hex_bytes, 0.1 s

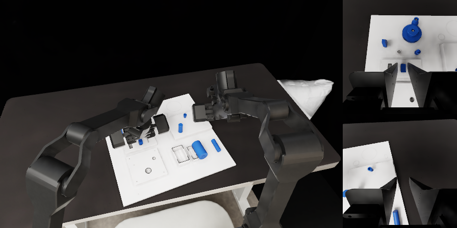R 156 634 610, -7 79 61, 99 0 12, 28. L -115 658 525, -17 88 44, 93 -1 37, 22. Camera 708, 0 72 69, 100 0 0

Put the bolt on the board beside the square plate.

800800800800800800AD4800800800800800800BE9
